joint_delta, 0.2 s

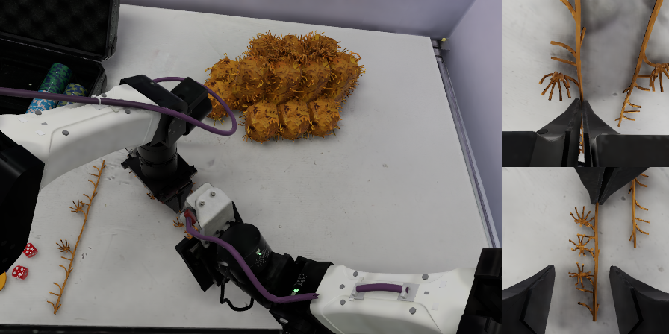R joints 56 90 27 27 13 6, 224 -20 36, 62 55 -57, 68 -73 3, 55. L joints -38 126 95 -59 0 -79, 303 30 18, -1 1 -100, 65 -76 -1, 3. Camera 3 1 717, 47 -14 -87, -5 -99 13

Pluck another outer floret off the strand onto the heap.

R500498496514503512500 L500500500500500500497
